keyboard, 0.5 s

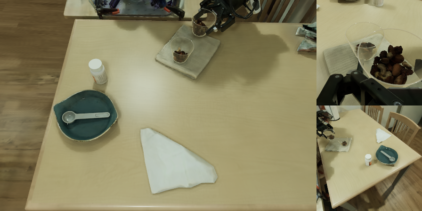R 169 541 605, -78 48 -40, -47 -2 88, 79. Camera 641, 2 89 45, 100 -2 0

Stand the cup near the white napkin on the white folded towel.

> f30
